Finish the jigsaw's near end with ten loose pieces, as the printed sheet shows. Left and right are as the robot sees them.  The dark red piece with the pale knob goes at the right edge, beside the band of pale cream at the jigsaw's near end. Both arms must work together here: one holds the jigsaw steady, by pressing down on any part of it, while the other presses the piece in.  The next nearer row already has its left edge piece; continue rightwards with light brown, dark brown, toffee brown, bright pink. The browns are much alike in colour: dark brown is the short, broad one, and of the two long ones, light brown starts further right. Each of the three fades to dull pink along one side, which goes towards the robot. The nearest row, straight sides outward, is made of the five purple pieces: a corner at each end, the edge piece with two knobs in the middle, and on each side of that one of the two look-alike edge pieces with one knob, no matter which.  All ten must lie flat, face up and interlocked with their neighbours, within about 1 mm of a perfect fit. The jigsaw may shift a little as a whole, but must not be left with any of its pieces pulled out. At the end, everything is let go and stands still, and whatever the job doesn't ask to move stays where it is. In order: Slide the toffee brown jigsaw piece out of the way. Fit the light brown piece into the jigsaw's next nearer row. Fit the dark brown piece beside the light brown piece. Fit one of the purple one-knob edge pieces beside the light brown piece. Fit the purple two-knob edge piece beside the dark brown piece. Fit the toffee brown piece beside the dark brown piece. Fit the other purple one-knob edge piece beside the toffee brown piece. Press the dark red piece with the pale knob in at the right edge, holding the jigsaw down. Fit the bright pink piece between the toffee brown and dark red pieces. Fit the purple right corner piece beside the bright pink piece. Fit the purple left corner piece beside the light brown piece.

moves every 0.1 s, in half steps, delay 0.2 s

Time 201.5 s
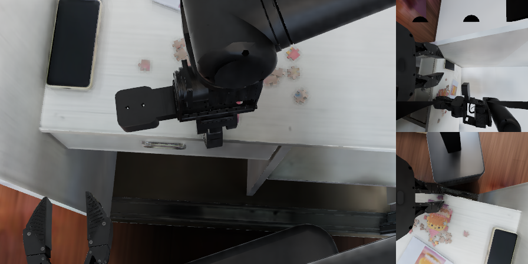C575 R506698305500600500483500599020e567586312 L457663272486526595599502514050e445612136

R499508498
R500506500500502500490
R500506500498502501490
R499506498498500501492
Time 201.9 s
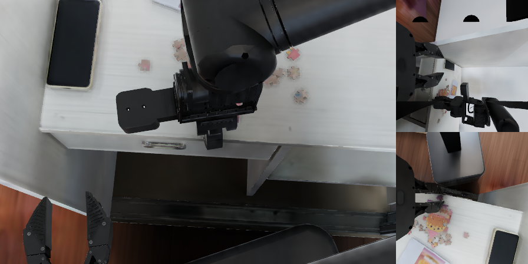C575 R505698305500600500484500599019e567586312 L457663272486526595599502514050e445612136

R502506496
R501506494
R501506494
R501506494499500498506
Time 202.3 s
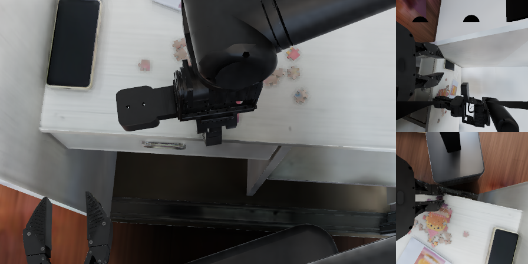C575 R505698305500600500484500599014e567586312 L457663272486526595599502514050e445612136

R501506494
R501492494
R501480494
R492478510501512502500
R482480521501524502500
R480490525500524500500
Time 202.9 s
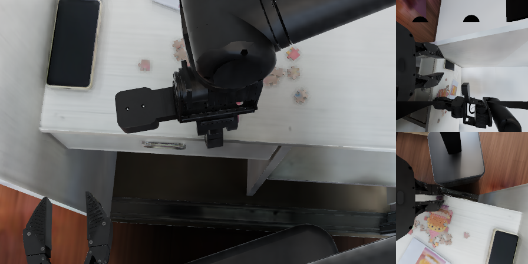C575 R505695305500600500489500599014e567585312 L457663272486526595599502514050e445612136

R481496522500518500500
R485498517501514502500
R487498513499512503500
R490500506498508501500
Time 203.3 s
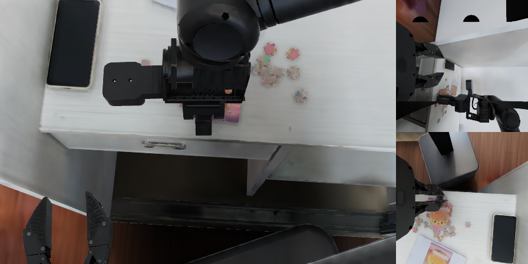C575 R502694309500600500501500600014e565585312 L457663272486526595599502514050e445612136

R490500506500510500500
R488500508500514500500
R486502511500516500500
R488502510500512500500
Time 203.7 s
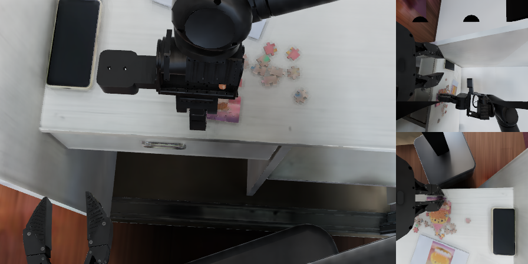C575 R500693311501600500510500600014e564586312 L457663272486526595599502514050e445612136

R493500504499506503500
hold
hold
hold
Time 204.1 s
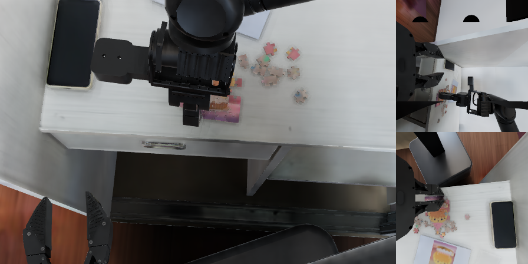C575 R499693312500600500514500599014e563586312 L457663272486526595599502514050e445612136

hold
R489506502
R483510504
R483510499
R488508500
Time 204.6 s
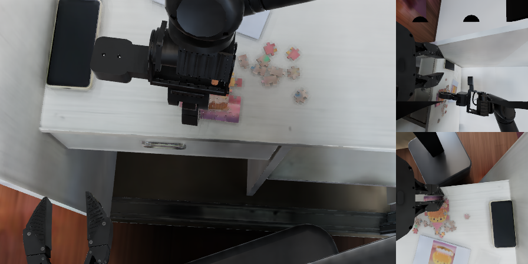C575 R497694312499600500514500599014e562587311 L457663272486526595599502514050e445612136

R491508501
R491510501499502498500
R490510499
R494510499
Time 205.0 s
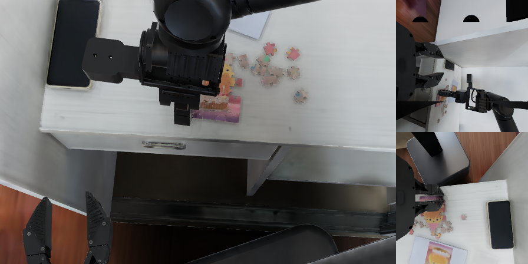C575 R495696313499600500515500599014e560588311 L457663272486526595599502514050e445612136

R497508499e498518497
R499506498e501516497
R498502497
hold
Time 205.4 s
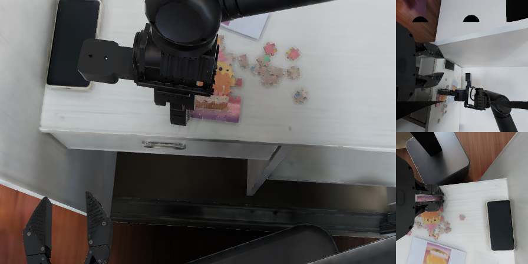C575 R494697313500600499515501599014e558590310 L457663272486526595599502514050e445612136

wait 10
R502498499
hold
hold
hold
hold
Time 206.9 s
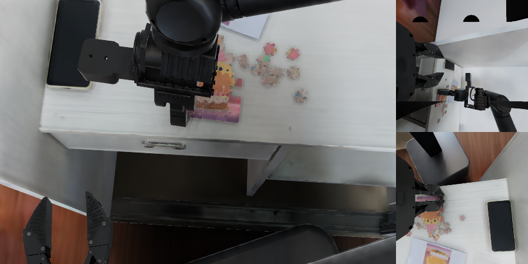C575 R494697313500600499515501599014e558590310 L457663272486526595599502514050e445612136

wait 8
R500500500500500500514
R500500500500500500505
hold
hold
hold
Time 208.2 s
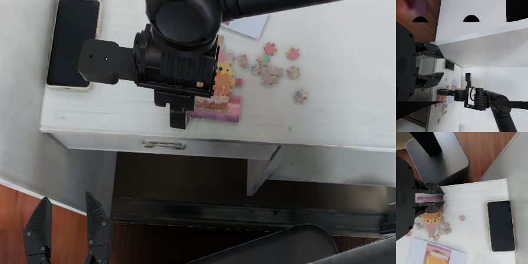C575 R494697313500600499515501599020e558590310 L457663272486526595599502514050e445612136

hold
R500498500
R500494500
R504496500500500500488
R508498497500500500488
R506506498500500500491
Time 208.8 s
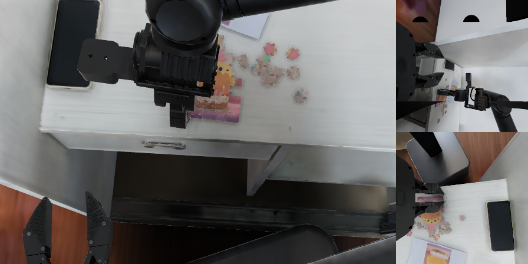C575 R495696313500600499515501599016e559590310 L457663272486526595599502514050e445612136

R500510500
R502514496
R506516494
R506512494
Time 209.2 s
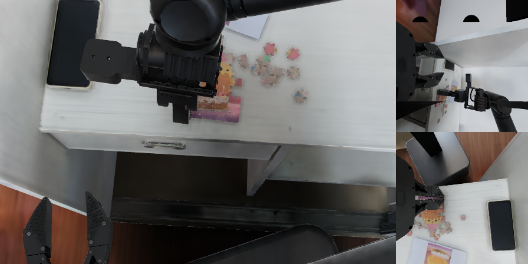C575 R495697313500600500515500599005e559590311 L457663272486526595599502514050e445612136

R506510494
R506510494
R504506495
R502504496
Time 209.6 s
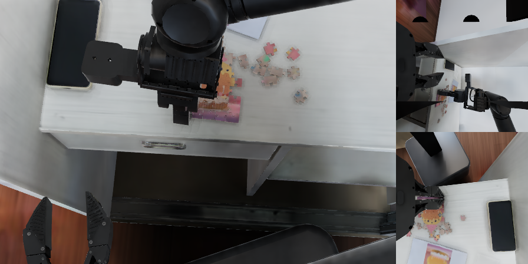C575 R495697313499600500515500599005e560591310 L457663272486526595599502514050e445612136

R502504496e502512499
R502506496e502512499
R502506496
R502506496
R502506496
R502504496
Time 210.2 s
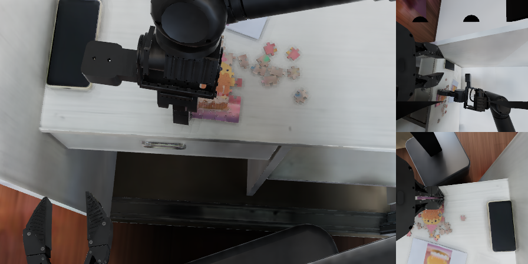C575 R495697313500600499515501599005e560591310 L457663272486526595599502514050e445612136

R502504496
R502504496
R502504496
R502504496
R502504496
R502504496
R502504496
R494494506
R485482517
R511468514502500499540
R544460510503500501540
R548468505501500502540
R552476503501500502538
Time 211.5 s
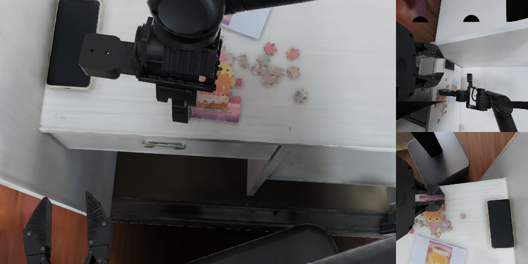C575 R499693314501600499515501599032e563589311 L457663272486526595599502514050e445612136

R557482499501500502526
R556486502502500499515
R543488501502500499506e542480502
R534492502
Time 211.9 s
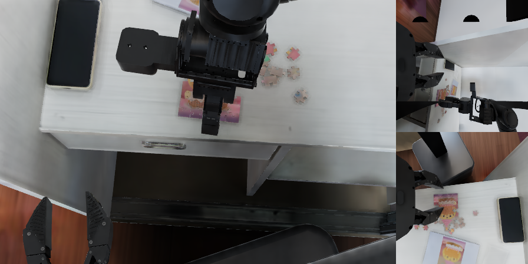C575 R511690313500600499515501599068e575587313 L457663272486526595599502514050e445612136

R531494504
R524496504
R517496504
R514496503
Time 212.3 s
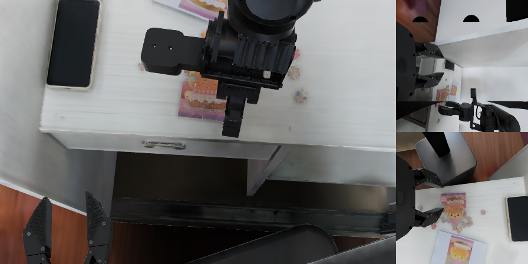C575 R517690313501600499515501599069e581585313 L457663272486526595599502514050e445612136

R514496503
R515496505
R514496503
R509496504
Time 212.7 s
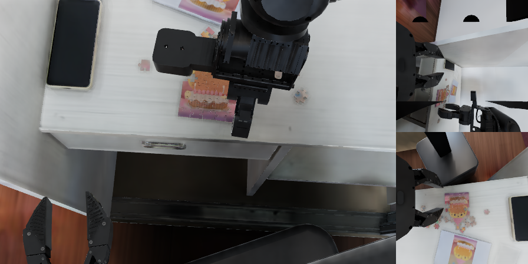C575 R520690313501600499515501599069e584585312 L457663272486526595599502514050e445612136

R505496504
R500496504
R500496504
R500498504
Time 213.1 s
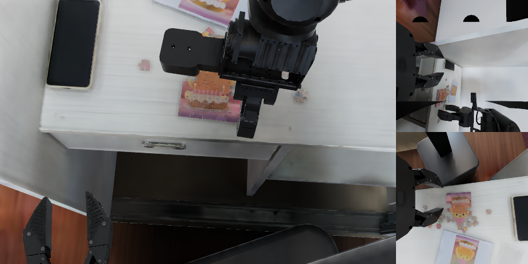C575 R521689313501600499515500599069e585585312 L457663272486526595599502514050e445612136

R500498504
R499498503
hold
hold
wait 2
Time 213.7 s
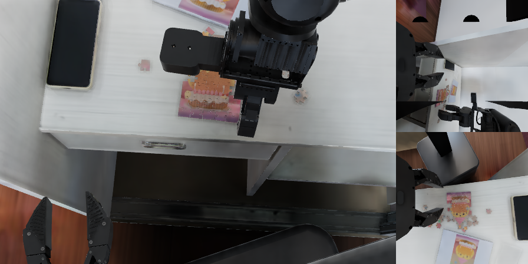C575 R521689313501600500515500599069e585585312 L457663272486526595599502514050e445612136

hold
hold
hold
hold
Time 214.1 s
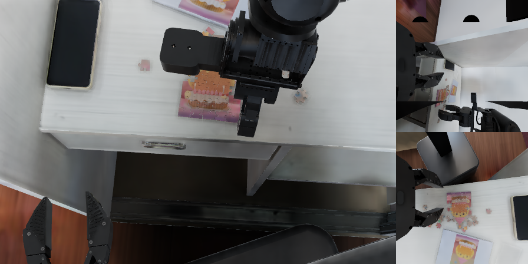C575 R521689313501600500515500599069e585585312 L457663272486526595599502514050e445612136

hold
hold
hold
hold
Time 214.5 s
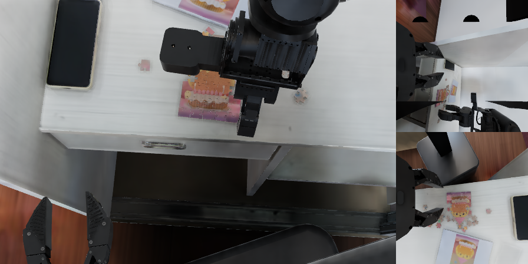C575 R521689313501600500515500599069e585585312 L457663272486526595599502514050e445612136

done
